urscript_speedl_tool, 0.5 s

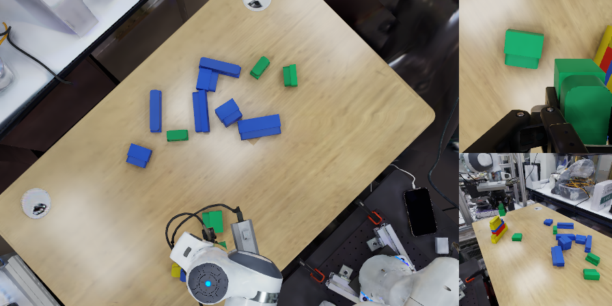R -34 1111 -168, 1 100 1, 22 1 -98, 32. Camera 1339, 0 100 7, 100 0 0

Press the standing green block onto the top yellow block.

speedl(in_tool([-0.047, 0.122, 0.072, 0.01, 0.00, 0.20]), a=5)
rq_move(254)
